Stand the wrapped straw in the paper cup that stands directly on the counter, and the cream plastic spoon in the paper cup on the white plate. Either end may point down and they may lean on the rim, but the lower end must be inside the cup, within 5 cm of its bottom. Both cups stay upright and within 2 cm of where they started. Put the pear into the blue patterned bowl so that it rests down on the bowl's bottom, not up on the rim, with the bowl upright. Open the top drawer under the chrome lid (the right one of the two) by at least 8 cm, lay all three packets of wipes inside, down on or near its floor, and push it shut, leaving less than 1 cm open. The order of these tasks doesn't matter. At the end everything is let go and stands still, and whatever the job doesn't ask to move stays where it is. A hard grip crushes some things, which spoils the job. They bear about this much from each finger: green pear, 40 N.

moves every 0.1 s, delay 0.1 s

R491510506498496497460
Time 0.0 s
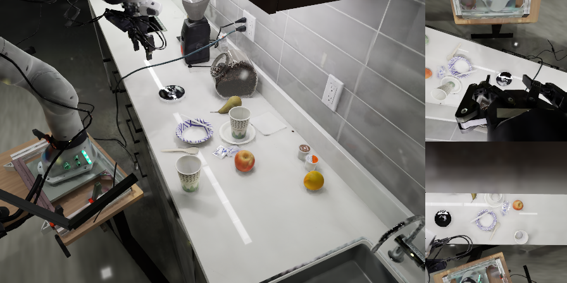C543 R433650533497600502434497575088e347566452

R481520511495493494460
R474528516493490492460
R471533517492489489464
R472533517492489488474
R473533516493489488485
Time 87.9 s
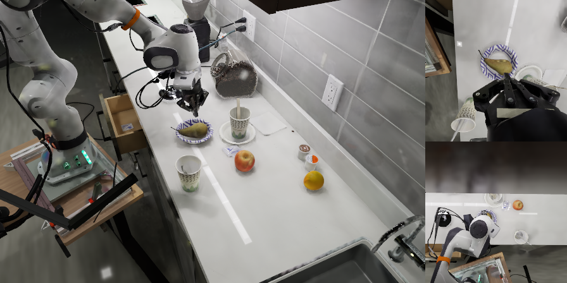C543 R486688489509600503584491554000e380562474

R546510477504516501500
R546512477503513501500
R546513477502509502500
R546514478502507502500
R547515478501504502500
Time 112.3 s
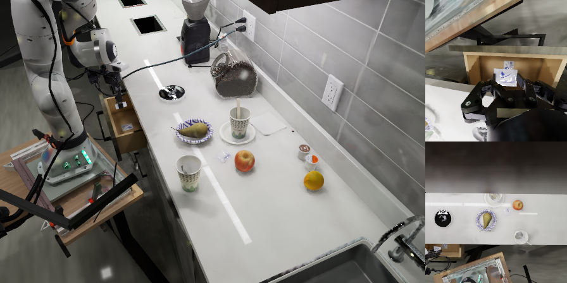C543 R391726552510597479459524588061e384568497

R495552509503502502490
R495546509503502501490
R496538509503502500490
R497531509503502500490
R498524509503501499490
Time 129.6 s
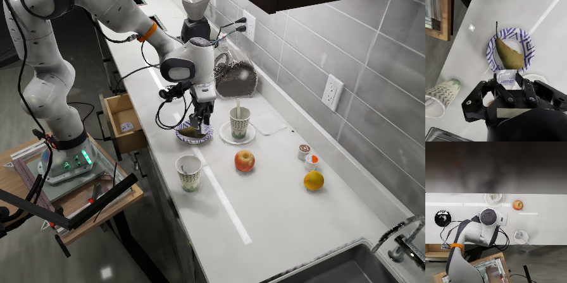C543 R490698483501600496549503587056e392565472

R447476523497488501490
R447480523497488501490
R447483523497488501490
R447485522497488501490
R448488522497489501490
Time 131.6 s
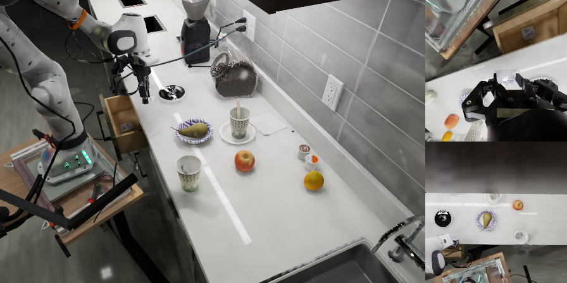C543 R429697528504599486492514599056e355562474

R455501522497492501490
R456501522497493501490
R456501522497493501490
R456502523497493501490
R456503524497493502490
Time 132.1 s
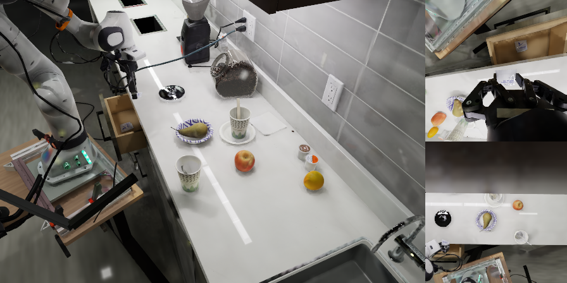C543 R414699538507599484479517596056e353562473

R456505526497493503490
R457505528497493503490
R458506530497493503490
R462515528497494503490
R466524525497494503490
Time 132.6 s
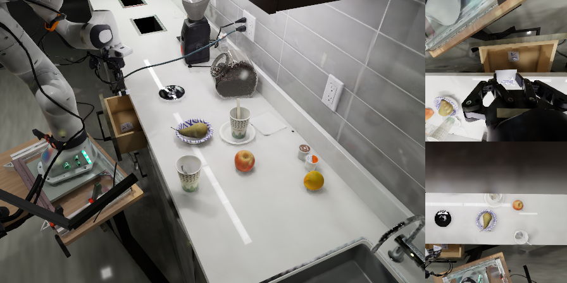C543 R399702548509598483466519592056e354562476

R471530523498495502490
R481539517498498502490
R490545512
R496549509499502503490
R498551507500503504490
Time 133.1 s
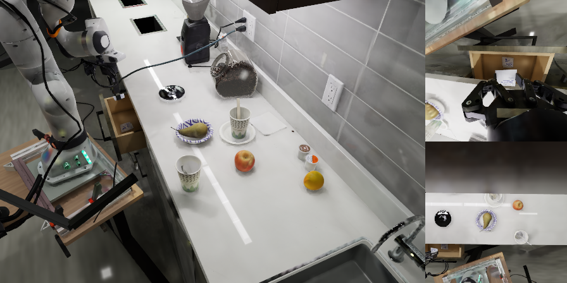C543 R391714553512597482459522589056e367563487

R498552507500503505490
R499553506500504504490
R500553505499504503490
R499551505499503502490
R499545505499503501490
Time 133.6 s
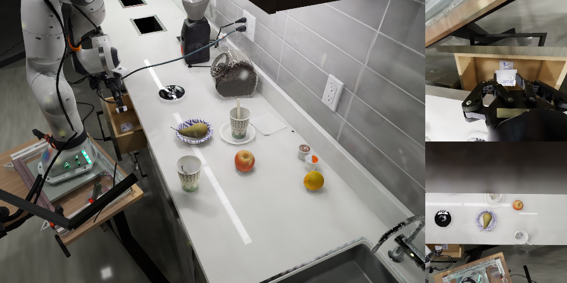C543 R390732553509598482459520589056e389571501

R501538505
R504524506
R505519506
R507515506
R507514505
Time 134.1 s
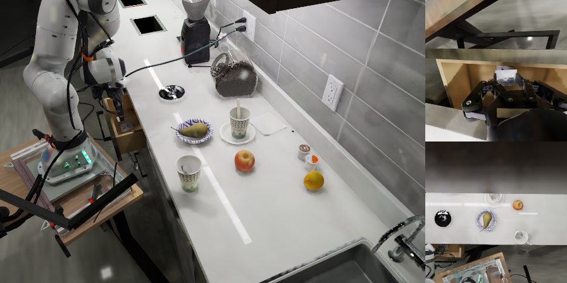C543 R388744553507598481459520589056e399580512

R507513504
R507512503
R507511503
R507510503
R508510504
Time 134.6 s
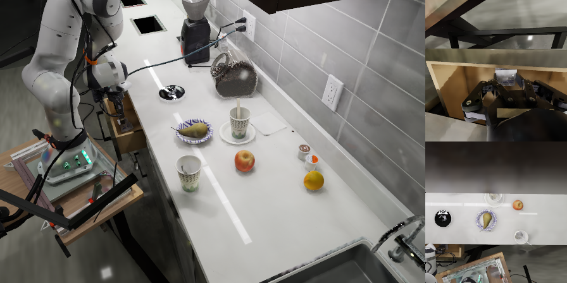C543 R388749553507598481459520589056e400584516

R508507504
R508505504
R508502504
R508500503500501498514
R508499503500501498511
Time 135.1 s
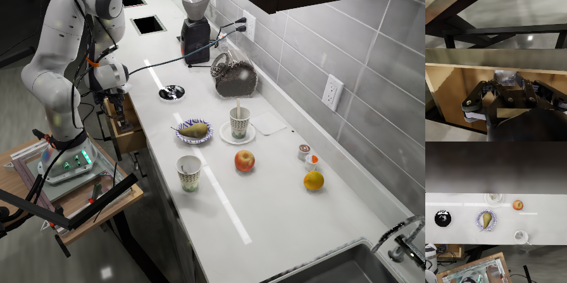C543 R388752554507598481460520589056e401586518

R508499503500501498511
R507499502
R505499501
R503499500
R501499499
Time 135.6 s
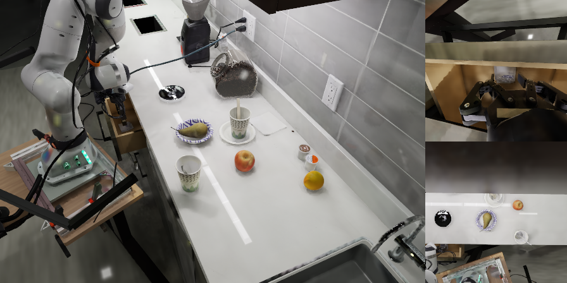C543 R390752555507598481460520590068e401586518

hold
R501499499
R501499499
R501499499
R501499499
R501499499
R501499499
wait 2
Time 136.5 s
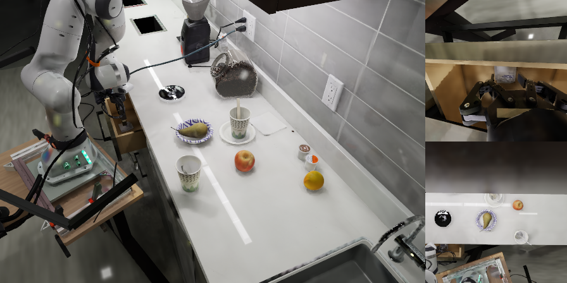C543 R390752554508598481461521590068e401585517

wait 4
R500476500
R499454500
R498434498
R500421493
R501418487
R502418483
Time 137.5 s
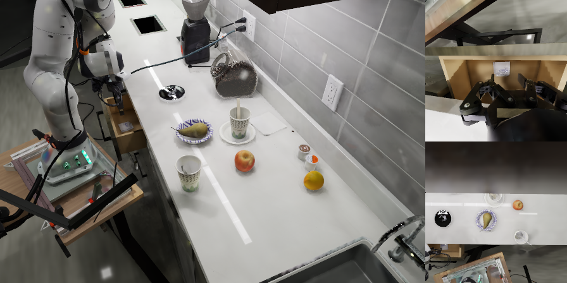C543 R388735558506598481462520590068e393575507

R492437477498499500460
R483455474496499502460
R473478471494500505460
R465493473493501507460
R460502476492501509460
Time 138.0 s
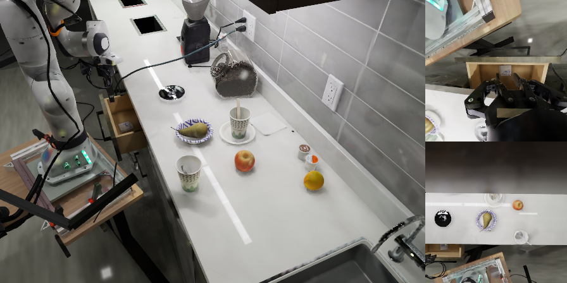C543 R381716552503597476463523590038e370564490

R457509479492502511467
R456514481491502512478
R456518483492502513488
R469530490494502511500
R481540497496503509500
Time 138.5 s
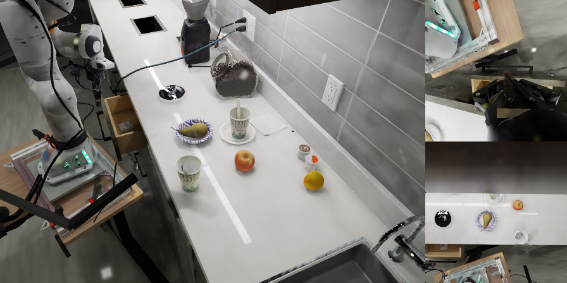C543 R367718544495594466462530588000e370564492

R492549503498503506500
R494543507500503506500
R492533509500503506500
R495521512501502504500
R500512514503501502500
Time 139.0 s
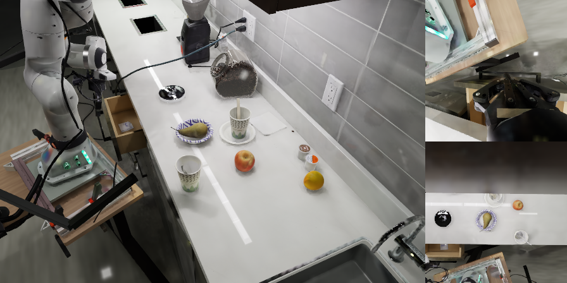C543 R366730541490592462462532587000e383570503

R504507515503500500500
R507505513504500499500
R508505512504499498500
R508505512504499497500
R512506513506498492500
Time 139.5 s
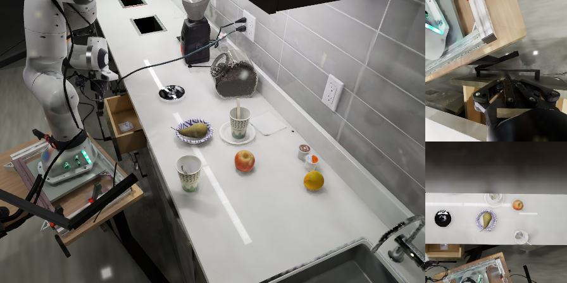C543 R368731544492593463462531587000e385571505

R515506514508496488500
R523505517511494483500
R529504519513493480500
R534503520514493478500
R535501519515493478500
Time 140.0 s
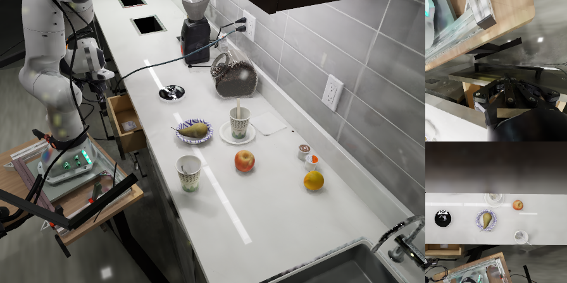C543 R374734547514595470461533586000e382571507

R535501519515493478500
R534500519514492478500
R535500519513492478500
R537501518512492477500
R540502519511492476500
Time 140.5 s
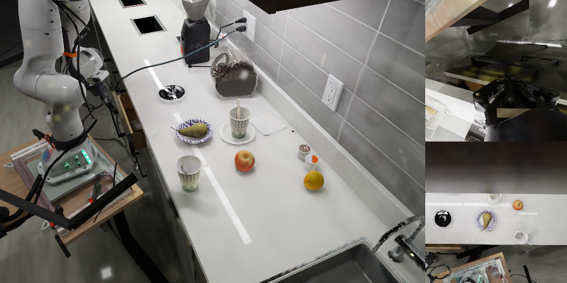C543 R386734552545589490461529587000e377572510

R542504520510493476500
R533505517507495483500
R528507515505496487500
R525508514504497489500
R523507513503498492500
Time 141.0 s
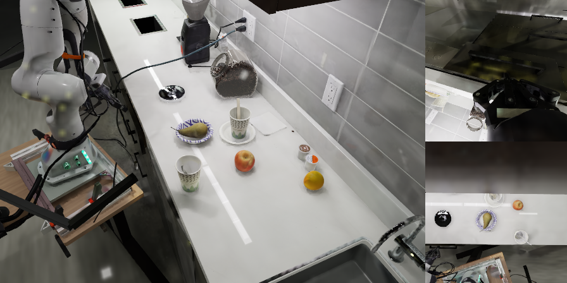C543 R397733557566575505462528588000e375574515

R522507512501499495500
R517507510
R516507509
R515507508
R515507507
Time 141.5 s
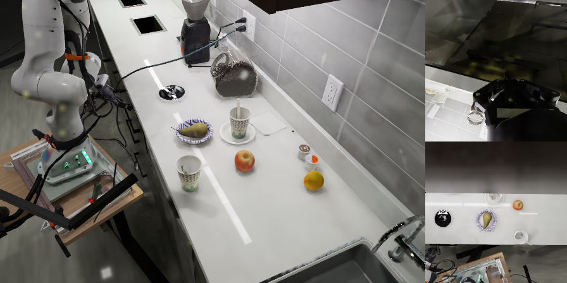C543 R402733559570571507462528588000e375576517

R515508506
R516508506
R516508506
R514508505
R514508505
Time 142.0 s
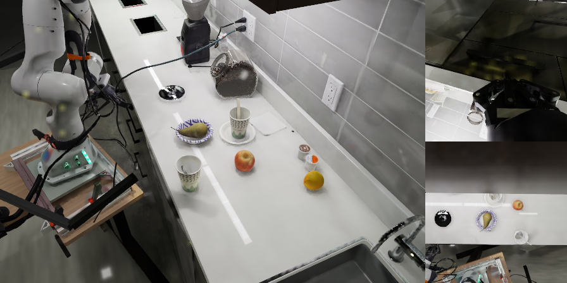C543 R404733561571570508463528588000e375576517

R514508505
R514508505
R514508505
R514507505
R514507505
R514507505
R501499501499500501500
R489490497500500500500
R477481495500500500540
R467473492500500500540
R464471488499500500540
R468471485498499500540
R480480485497499501540
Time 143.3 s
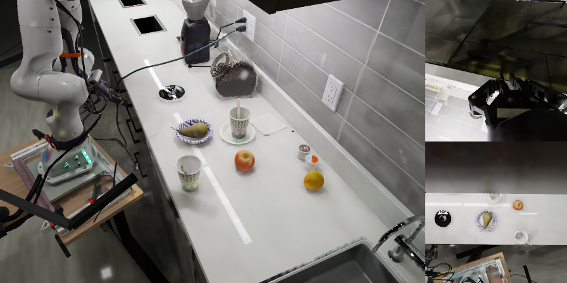C543 R395726562571569510464525590028e371573513

R491489486496499501540
R498496487495499501540
R500501488495500501536
R499503489495500502526
R499503490495500502517
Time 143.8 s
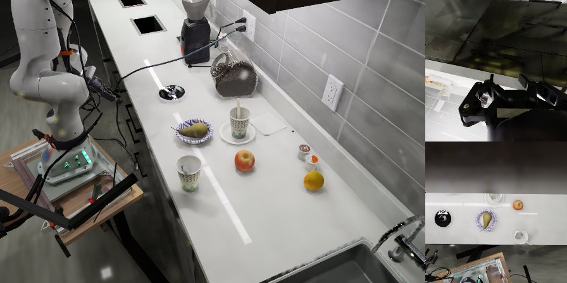C543 R391722561572569511463524590077e368570507

R499502492496500502507
R499501495497500502500
R499501497
hold
R498501500
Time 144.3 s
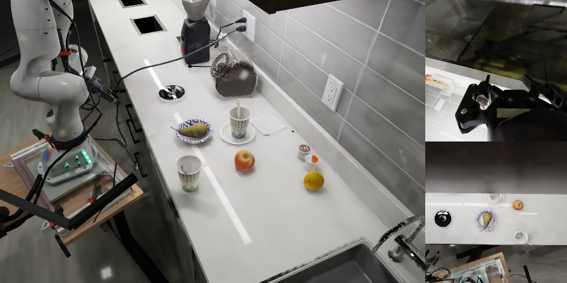C543 R392722558571570508463528589088e368570507

R498501501
hold
hold
hold
hold
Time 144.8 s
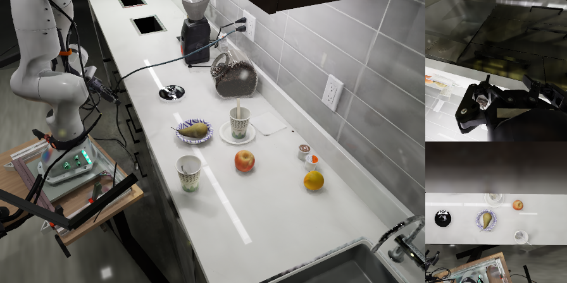C543 R391722558570571508463528589088e369569506

hold
hold
hold
hold
hold
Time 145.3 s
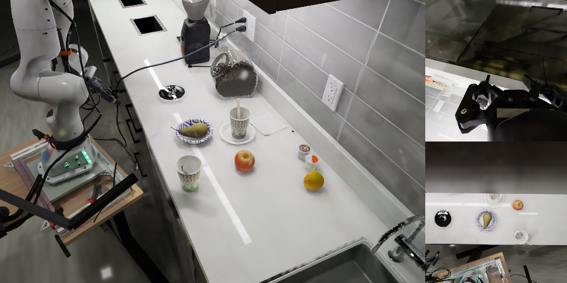C543 R391722558570571508463528589088e369569506

hold
hold
hold
hold
hold
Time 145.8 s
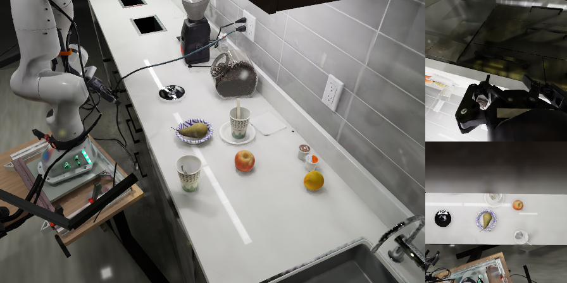C543 R391722558570571508463528589088e369569506

done
